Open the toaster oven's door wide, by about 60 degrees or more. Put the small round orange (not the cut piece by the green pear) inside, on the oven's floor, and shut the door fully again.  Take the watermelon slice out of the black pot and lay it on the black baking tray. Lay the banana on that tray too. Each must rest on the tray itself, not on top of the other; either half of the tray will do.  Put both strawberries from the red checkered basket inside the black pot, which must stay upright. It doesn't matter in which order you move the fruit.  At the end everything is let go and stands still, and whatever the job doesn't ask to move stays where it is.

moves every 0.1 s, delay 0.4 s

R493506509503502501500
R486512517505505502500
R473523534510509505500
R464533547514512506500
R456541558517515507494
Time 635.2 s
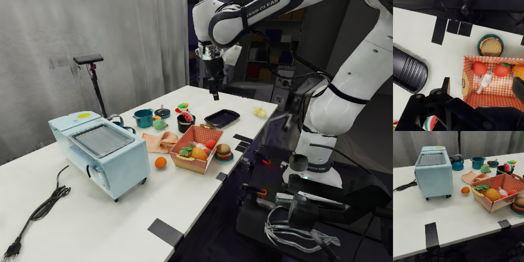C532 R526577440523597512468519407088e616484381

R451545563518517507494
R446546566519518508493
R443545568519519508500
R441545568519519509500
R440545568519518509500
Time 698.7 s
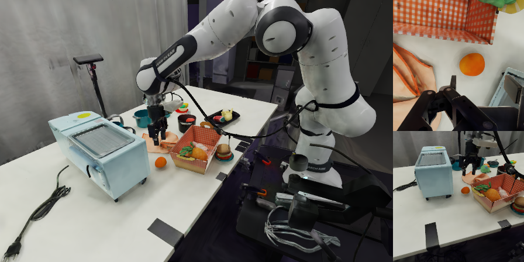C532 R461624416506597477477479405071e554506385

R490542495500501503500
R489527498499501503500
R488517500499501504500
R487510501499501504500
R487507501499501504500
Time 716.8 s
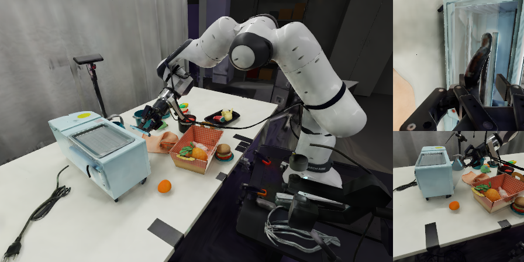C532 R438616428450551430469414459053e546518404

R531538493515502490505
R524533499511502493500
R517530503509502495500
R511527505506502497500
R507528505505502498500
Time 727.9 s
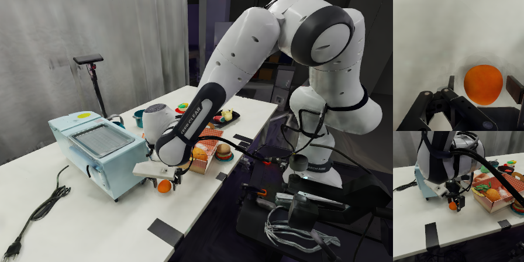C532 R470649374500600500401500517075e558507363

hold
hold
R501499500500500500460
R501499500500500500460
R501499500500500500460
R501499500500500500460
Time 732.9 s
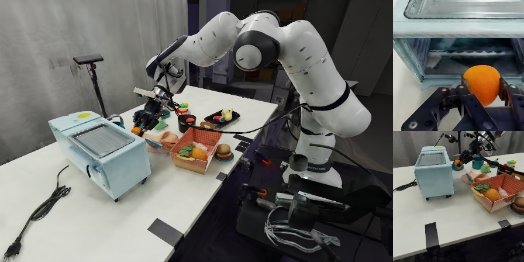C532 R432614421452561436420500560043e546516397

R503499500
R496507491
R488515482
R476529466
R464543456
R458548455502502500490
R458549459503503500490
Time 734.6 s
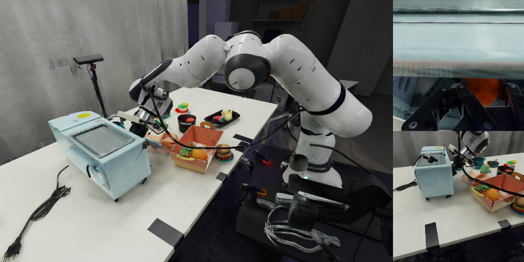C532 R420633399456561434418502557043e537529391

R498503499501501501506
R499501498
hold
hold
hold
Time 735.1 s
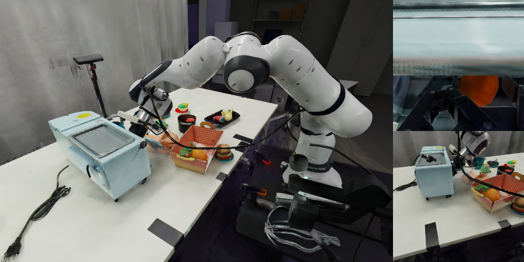C532 R418633400453561436420501560064e537530391

hold
hold
hold
hold
hold
hold
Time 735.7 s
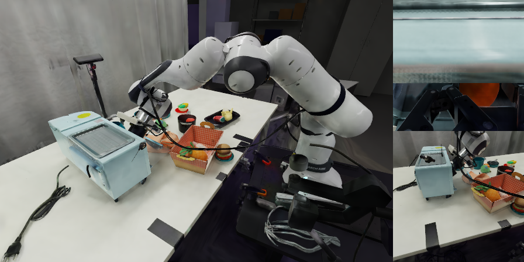C532 R417634400453561437420501560064e536530391

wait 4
R506493506
R511487513
R521475524
R529465531
R535459533
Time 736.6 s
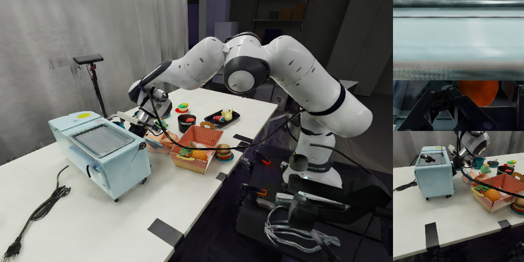C532 R417634400453561437420500560064e537530391

R539457532498497498500
R536464524498496498500
R531472516498496498500
R523484505499496498500
R517494497499496497500
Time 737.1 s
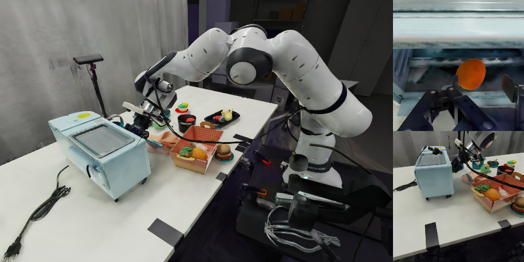C532 R421625412450562439422498562064e540525393

R513499493499496497500
R511501492499496497500
R510501493499496497500
R509500493499496497500
R507499495500498498500
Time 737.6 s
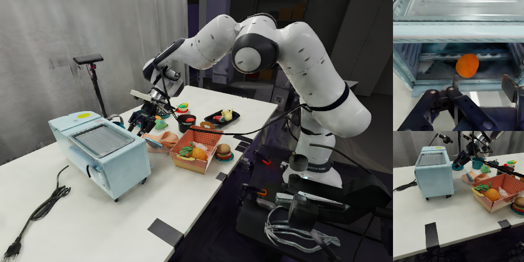C532 R428616419450561439422498562064e544518396

R504498497
R503498498
R501498499
hold
hold
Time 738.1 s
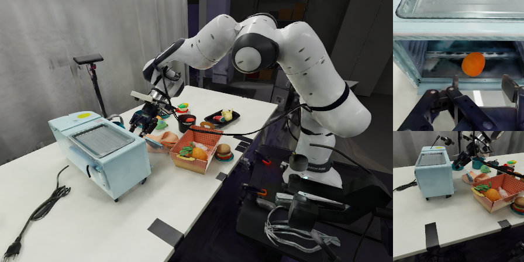C532 R430617418453562437420500560064e545518396

hold
hold
hold
hold
hold
R500504513501500499492
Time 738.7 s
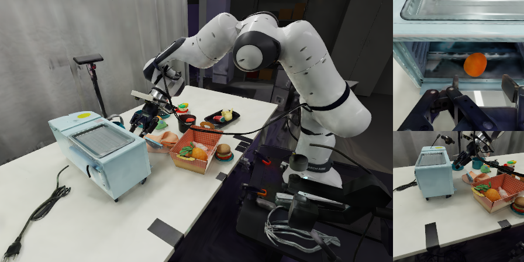C532 R431616417453562437420500560064e545517396

R501508525503500498492
R502514547506500496478
R502520566508500494484
R500526581510500493468
R500531588510499491477
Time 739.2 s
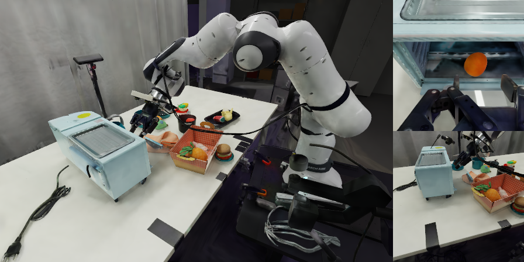C532 R431617417453562437420501560062e545517396

R498533582510498491468
R497533575509497491473
R493535555507497493476
R489536538506497494485
R484543515504496496493
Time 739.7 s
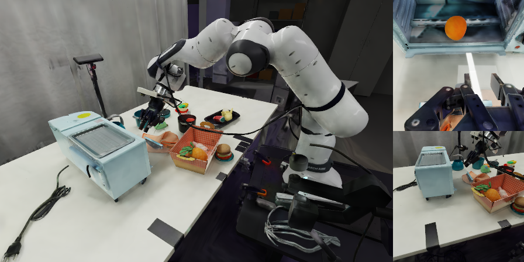C532 R435621442456571445422500562030e543523404

R481550499503496496500
R479550488502496497500
R478548485501498499500
R477535486
R477523487
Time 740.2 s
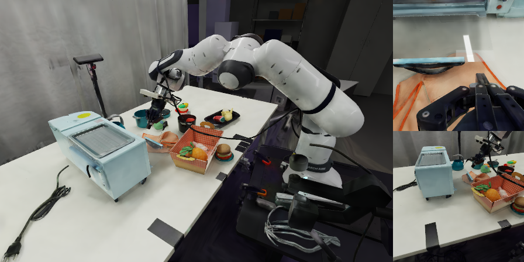C532 R434632460461578451422500562001e539535413

R480512492
R483507497
R486497500
R487489501
R487476498
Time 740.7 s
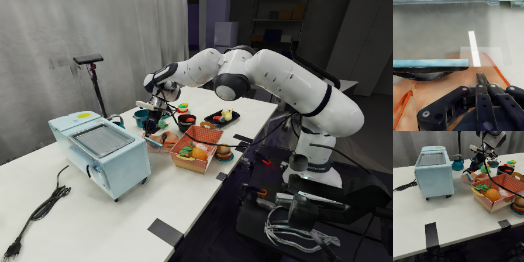C532 R431644454466580450420503560001e536544413

R487464495
R485454489
R482447480
R479446471
R478449465
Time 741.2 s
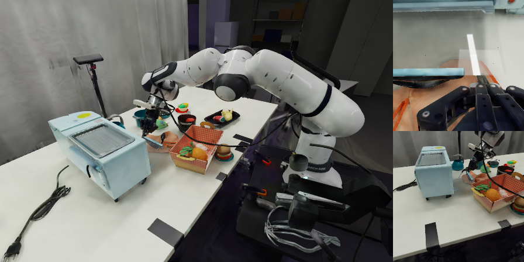C532 R428641454465580451420502561001e536543412

R476456460
R475462458498497499500
R474470456499497499500
R472476456499497499500
R474483459
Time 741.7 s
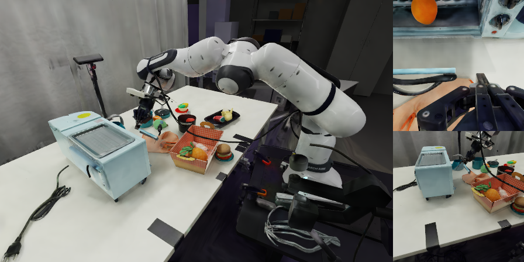C532 R422624449462580453422500562001e537537409

R475489462
R478495468
R480500473
R482504478
R484507481
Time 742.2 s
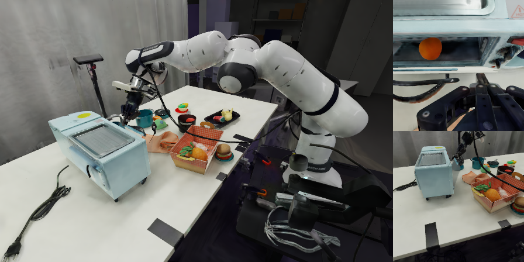C532 R413612436463579452421500561001e536535404

R487509486
R490509490
R492510493
R493509494
R493509494
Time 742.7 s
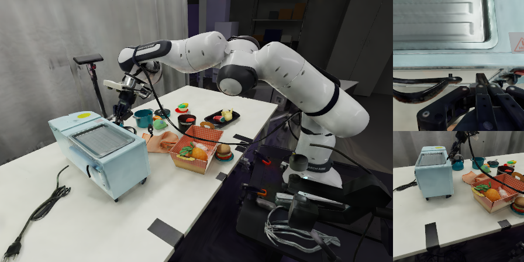C532 R408609428463579451421501561001e536536402

R493509494
R493508494
R494505493
R494501493
R495499493
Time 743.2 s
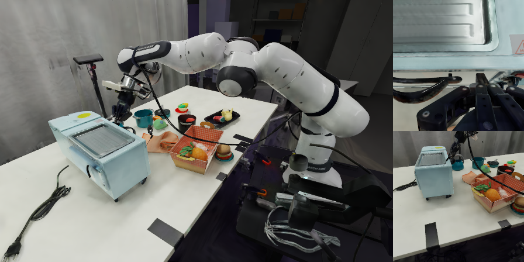C532 R408610428464580452421501561001e535537402

R495498492
R496497492
R496497492
R496497492
R496497492
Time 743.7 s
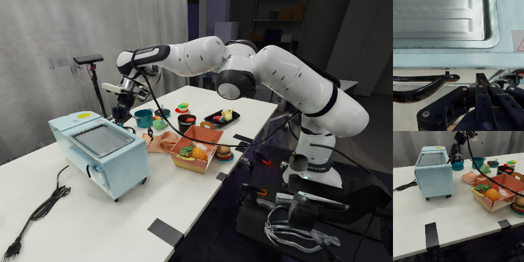C532 R407612428464580452420501561000e534539402

R496497492
R496497492
R500489496
R503481501
R513471508497500502520
R523463515495500503520
R536463519491500506540
R549467521487500509540
R550475517487499510540
R547481510487499510540
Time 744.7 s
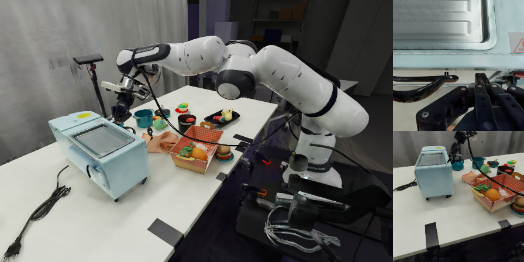C532 R407610429464580452420500560007e535538403

R535486500491498507540
R524490493493498506540
R516492491496499505533
R512493492497499504525
R511494495498499504516
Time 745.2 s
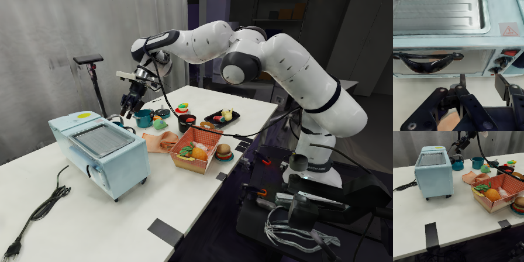C532 R418601438459572445421502561051e540528406

R510494496498499504507
R510496498498500503500
R511501499
R510507501
R507510501
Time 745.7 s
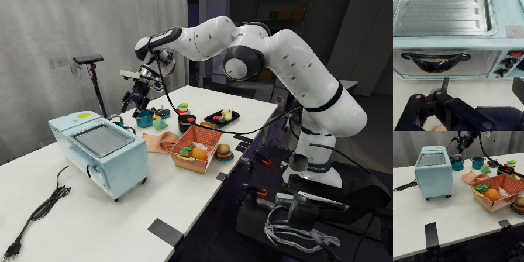C532 R420599436458569442420501560088e542525405

R502509501
R499505501
R497502502
R496500503
R496500503
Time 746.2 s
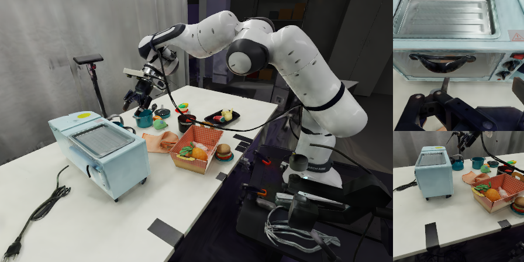C532 R423598435456567440420501559088e544521405

R496500503
R497500502
R497500502
R498500501
R498500501
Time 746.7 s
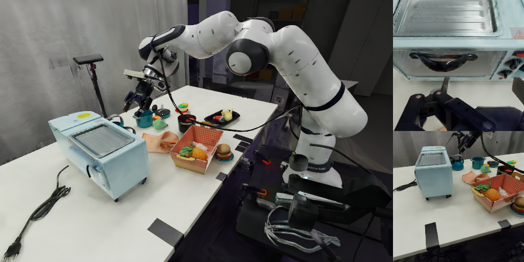C532 R423599435456567440420501560088e544521405

R498501501
R499502501
R499502501
R499502501
R499502501
R500502501
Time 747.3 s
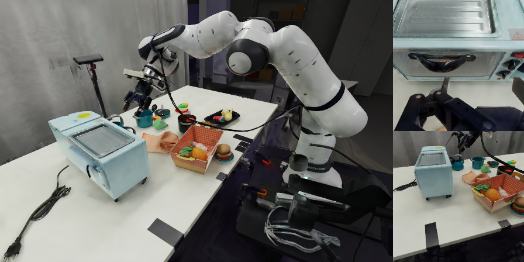C532 R423598435456567441420500560088e544521404

hold
hold
hold
hold
hold
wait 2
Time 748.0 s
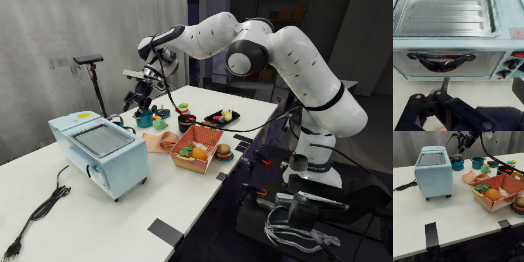C532 R422599435456567441420501560088e544522405

hold
hold
hold
hold
hold
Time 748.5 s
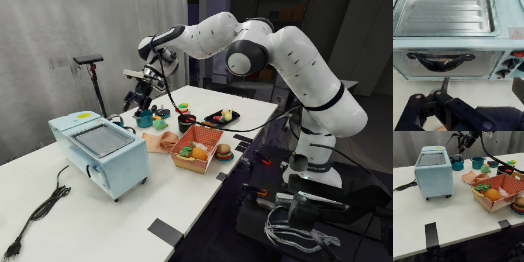C532 R422599436456567441420501560088e544522405

hold
hold
hold
hold
hold
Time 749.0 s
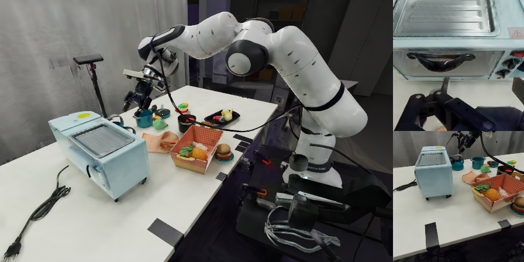C532 R422599436456567441420501560088e544522405

done
